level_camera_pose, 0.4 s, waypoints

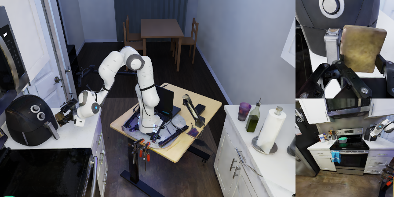R -609 1003 1218, -82 50 28, 34 3 94, 60. Camera 1160, 0 56 83, 100 0 0
R348751554418550528534503594060

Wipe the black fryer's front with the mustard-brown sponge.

R338751545424558530538501593020
